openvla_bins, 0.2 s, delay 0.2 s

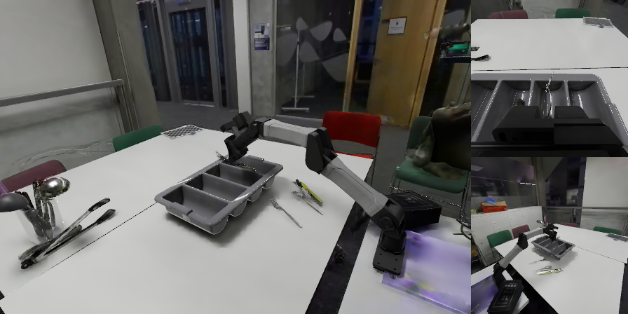R -16 23 1142, -59 44 68, 59 -35 73, 3. Camera 646, -5 -91 -41

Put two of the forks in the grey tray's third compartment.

130 149 137 126 129 125 0
